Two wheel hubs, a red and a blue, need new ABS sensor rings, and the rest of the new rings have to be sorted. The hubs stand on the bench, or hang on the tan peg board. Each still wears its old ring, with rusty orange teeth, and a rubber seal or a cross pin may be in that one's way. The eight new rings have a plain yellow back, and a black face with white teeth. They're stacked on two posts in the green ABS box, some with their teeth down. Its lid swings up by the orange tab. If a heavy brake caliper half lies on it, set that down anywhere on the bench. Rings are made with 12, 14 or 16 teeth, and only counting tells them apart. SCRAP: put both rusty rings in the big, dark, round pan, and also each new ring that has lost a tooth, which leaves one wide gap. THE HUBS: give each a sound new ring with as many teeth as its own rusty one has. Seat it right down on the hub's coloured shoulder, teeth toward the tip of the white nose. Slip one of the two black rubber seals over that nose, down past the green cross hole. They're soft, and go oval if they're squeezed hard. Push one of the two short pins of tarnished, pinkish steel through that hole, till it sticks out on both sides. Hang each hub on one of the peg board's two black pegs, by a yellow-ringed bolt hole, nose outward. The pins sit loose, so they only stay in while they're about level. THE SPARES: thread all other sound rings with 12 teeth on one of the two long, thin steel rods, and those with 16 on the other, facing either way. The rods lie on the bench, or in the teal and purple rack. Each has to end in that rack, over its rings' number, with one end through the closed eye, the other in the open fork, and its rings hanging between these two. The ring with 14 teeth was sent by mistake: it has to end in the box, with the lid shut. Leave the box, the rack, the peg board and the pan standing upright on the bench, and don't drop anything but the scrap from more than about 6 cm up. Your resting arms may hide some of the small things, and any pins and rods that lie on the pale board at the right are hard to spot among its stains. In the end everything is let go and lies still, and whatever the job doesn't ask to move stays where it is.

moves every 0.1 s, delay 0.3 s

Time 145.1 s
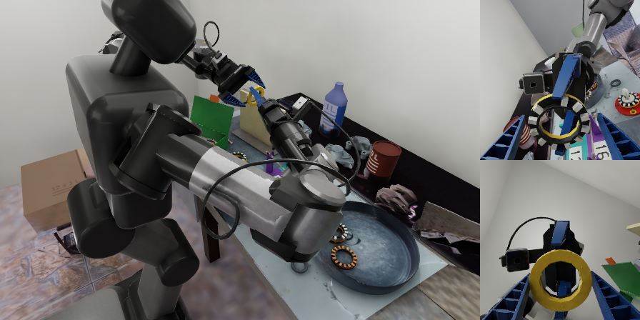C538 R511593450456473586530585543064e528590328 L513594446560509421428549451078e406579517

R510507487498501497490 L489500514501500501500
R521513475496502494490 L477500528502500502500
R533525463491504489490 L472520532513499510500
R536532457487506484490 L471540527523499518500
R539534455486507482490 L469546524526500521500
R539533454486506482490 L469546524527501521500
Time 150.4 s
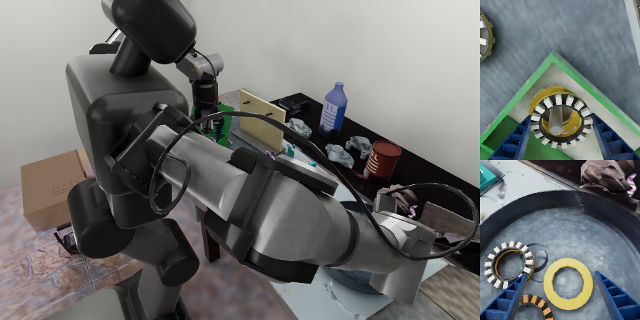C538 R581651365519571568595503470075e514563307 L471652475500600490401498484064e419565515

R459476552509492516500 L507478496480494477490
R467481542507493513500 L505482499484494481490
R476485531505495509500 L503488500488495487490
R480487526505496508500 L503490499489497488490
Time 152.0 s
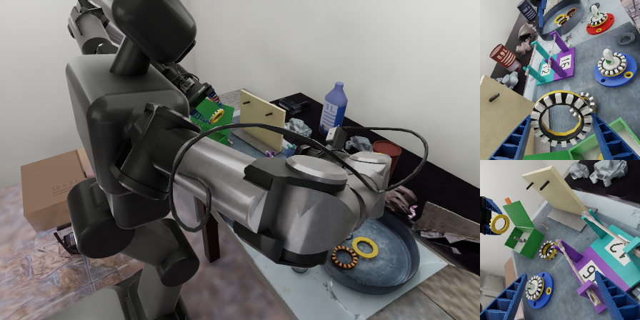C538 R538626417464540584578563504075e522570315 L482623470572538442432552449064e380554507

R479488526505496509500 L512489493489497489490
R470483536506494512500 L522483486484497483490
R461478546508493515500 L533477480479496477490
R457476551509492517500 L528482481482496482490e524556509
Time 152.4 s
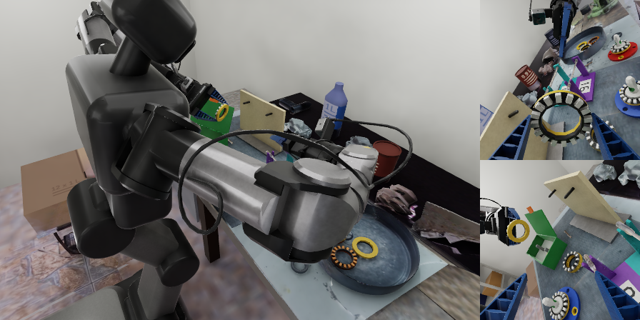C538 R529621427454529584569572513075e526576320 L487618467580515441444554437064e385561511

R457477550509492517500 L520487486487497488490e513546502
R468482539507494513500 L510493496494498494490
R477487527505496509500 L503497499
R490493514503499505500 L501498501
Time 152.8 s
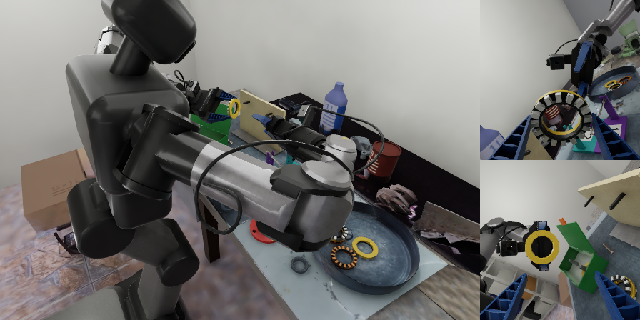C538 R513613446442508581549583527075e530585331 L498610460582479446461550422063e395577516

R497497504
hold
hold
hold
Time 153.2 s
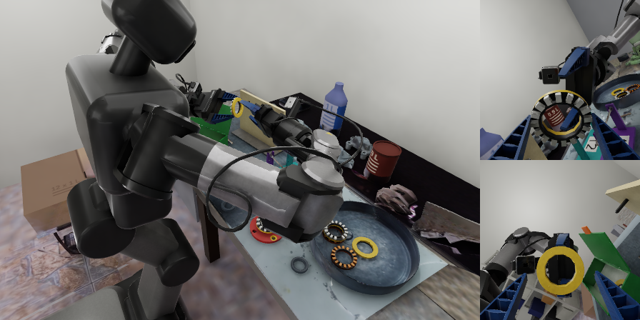C538 R505608455438496578538586535075e532592340 L500609459582475448464548420063e396582516

hold
R493501506
R486502511
R480501513500498500500
R480502513
R486501509
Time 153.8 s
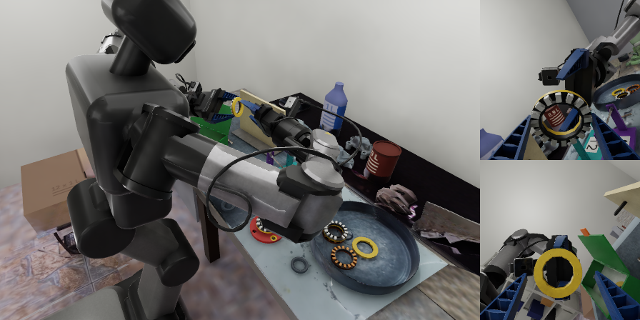C538 R504608457439495579538586534075e532593341 L500609459581475448464548420063e396582516

R491501504
R496501502499500499477
R498500500500500499477
R499500500500500500488
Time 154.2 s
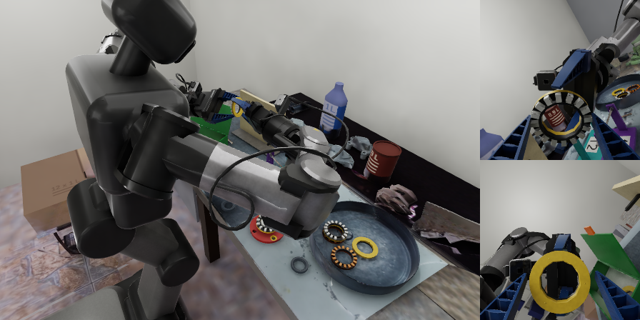C538 R498609461438495578538586535075e532595344 L500609459581475448464548420063e396582516

R500500500500500500490
R500500499500500500490
R500500499500500500490
R500500500
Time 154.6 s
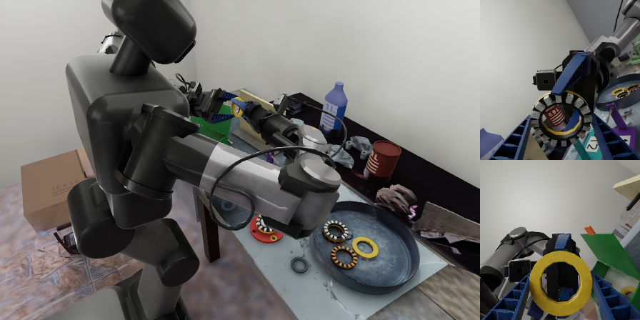C538 R497609462438496578538586535064e532594344 L500609459582475448464548420063e396582516

R500501500
hold
hold
L500500500500500500516
L500500500500500500515
L500500500500500500510
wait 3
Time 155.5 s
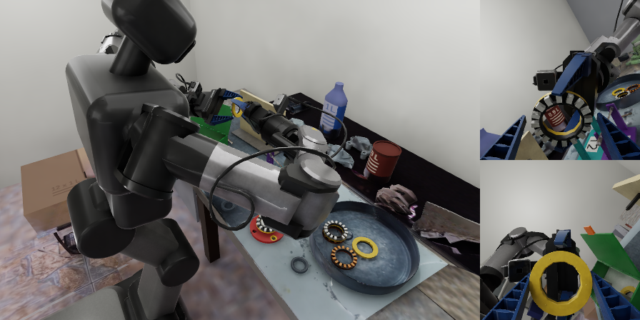C538 R497609462438496578538586535064e532594343 L500609459582475448464548420077e396582516

R510498487499499496490 L487504507
R521497475499499493490 L475507514501500501500
R530498460499500485490 L493510503507501514492
R530500448499499478490 L515505487512502524492
R530499444499499476490 L525495477515504525488
R530499444499499476490 L528494475516504526491
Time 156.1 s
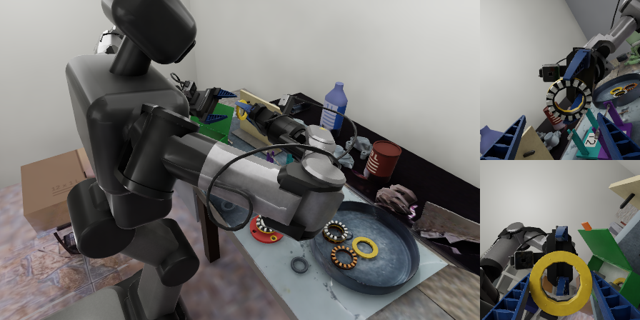C538 R502609454437502577544583535064e532589338 L495611462582479447461548421076e393578515

R524500455499499481490 L523494480513503519491
R518500467498500486490 L517495485510503512495
R514500472499499488490 L514503487509503513493
R515499472499499488490 L515502488510503512495
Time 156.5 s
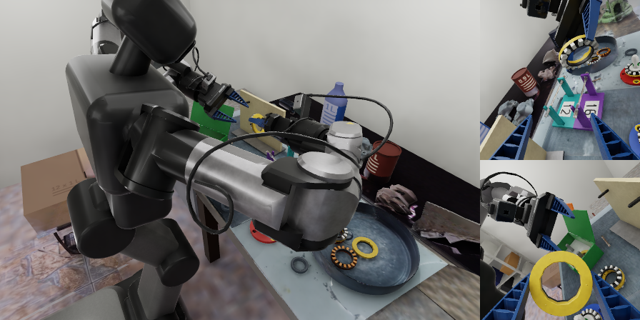C538 R514609432439523576568564535064e528575323 L505612454580522444440543432061e395563515

R512500479499500492490 L513502492508502510500
R508500486500500495490 L510503495507501507500e525471488
R506500488500500495490 L507504497505501505500
R507500488499500495490 L506505497504501505500
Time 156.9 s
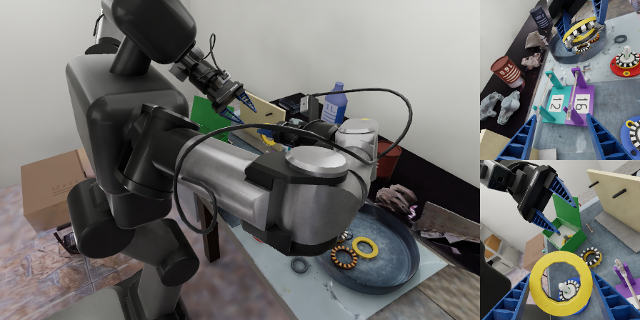C538 R520609420443535575578552535064e523567317 L510613448572542444431537438053e407552513

R506500488499500495490 L506505497504501506495
R506500489500500495490 L506505497505502506495
R506500488500500495490 L505505498505502507495
R506500488499500495490 L505505498505502509500
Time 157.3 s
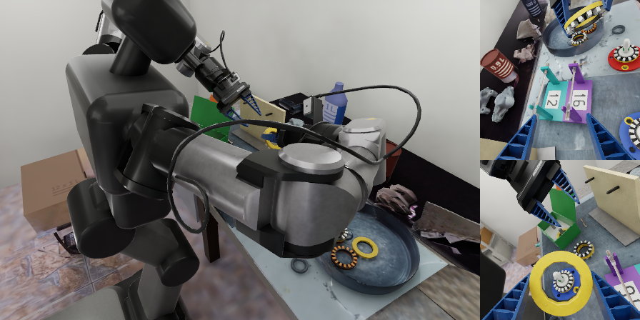C538 R523610415446539574581546535064e521564314 L513614446568550446428535441052e415543509

R506500489499500495490 L505505498507502509500e518486488
R506499489500500495490 L507507498508501510500e521486486
R516500469499499488490 L518520490514502519490e551477468
R526501450499498480490 L529532482519503528490e578479451
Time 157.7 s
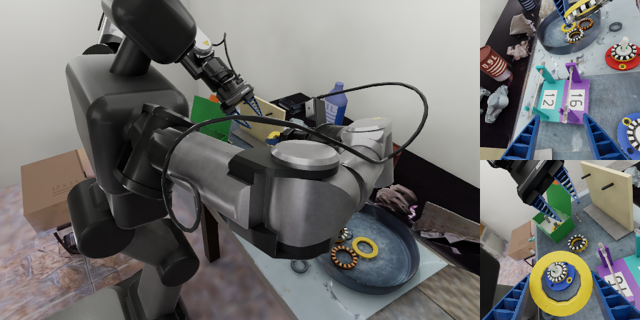C538 R525610410448543574584540535064e518561312 L515615444564555446425532442047e422541506

R532500443498500477490 L536539477522504532486e593494439
R530501442498500477490 L536535473519505529491e588517436
R523501455498500483490 L524526479512503521491
R516501468498501489490 L517519485507502514495
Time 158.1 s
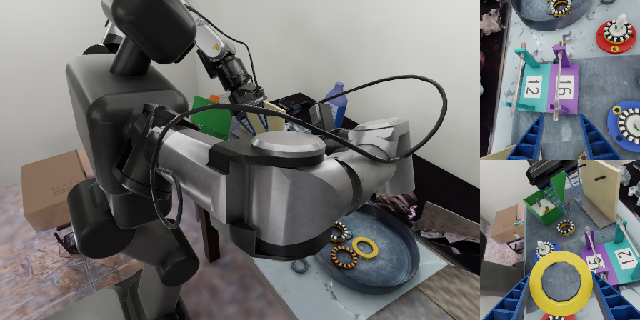C538 R533610395457554572590521538064e512555307 L521625439542579456416516449035e439537495

R508500485499500494490 L510509494504501506500e519519486
R503500495 L503503497e505509500
hold
hold
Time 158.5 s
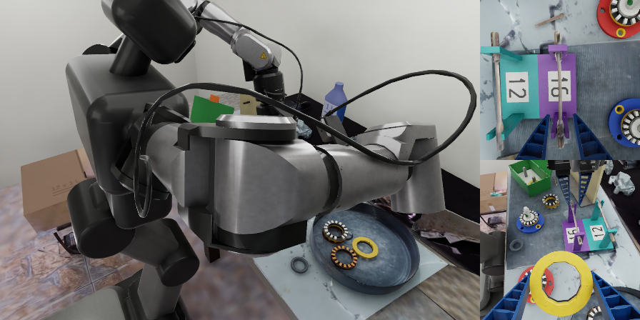C538 R541610379470564571592500539064e504547304 L530634432516594470411501454024e463543476

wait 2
L503509495
L506519489
L505525489e511524499
L504527493e510528503
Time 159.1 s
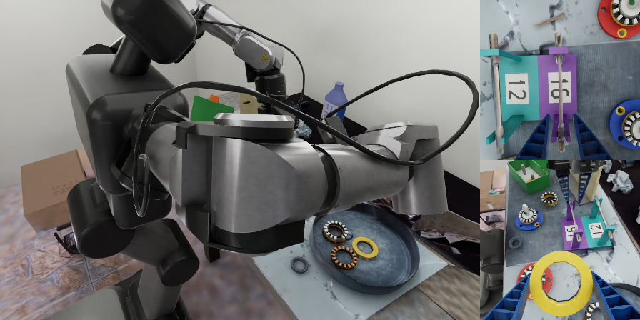C538 R541610378471564571592500539064e504547304 L531635431516594470411501454024e465546476

L502517493
L500509495
L502502499499500500485
L500502500499500500485e501506503
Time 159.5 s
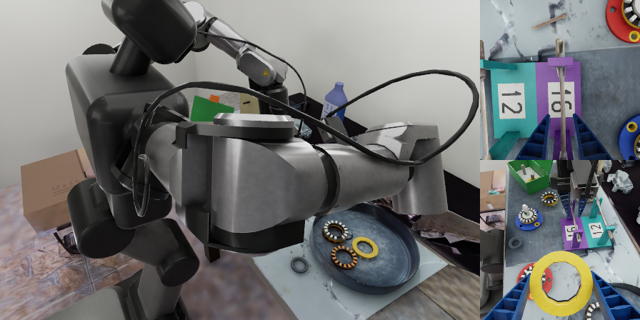C538 R541610378471564571592500538064e504547304 L532644428516594470411501454024e468553475

L500501500500500500492
hold
hold
hold
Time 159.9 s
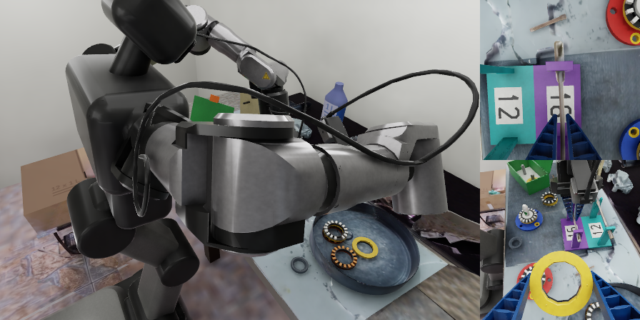C538 R541610378471564571592500538064e504547304 L533645427516594469411500454009e469555476

hold
L500500500500500500492
L500500500500500500492
hold
hold
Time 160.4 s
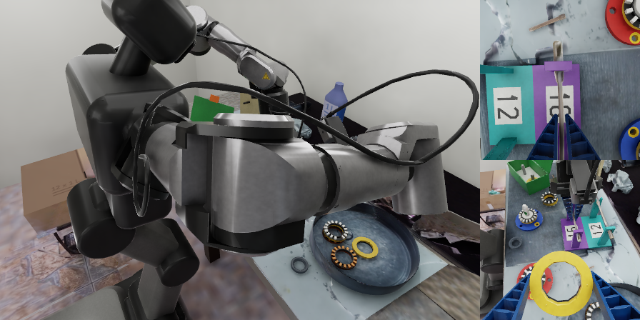C538 R541610378471564571592500538064e504547304 L533645427516594469411500454006e469556476

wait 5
L498500503
L496500507
L495500511
L494500513
L493500514e493507517
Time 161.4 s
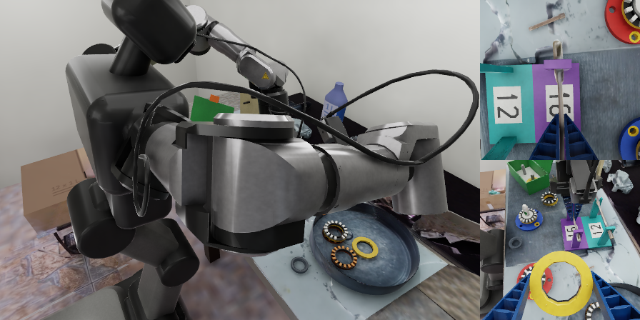C538 R541610378471564571592500538064e504547304 L532645428516594469411500455005e469555477

L493500514e493508517
L495500509
L497500507
L498488504
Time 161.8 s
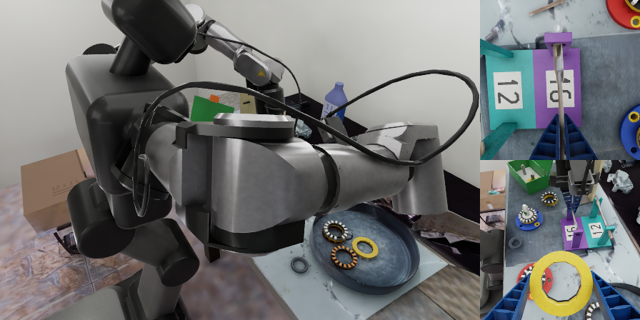C538 R541610378471564571592500538064e504547304 L530645433516594470411500455005e466556481

L499477502
L501464501
L500459502
L502465502e495495504
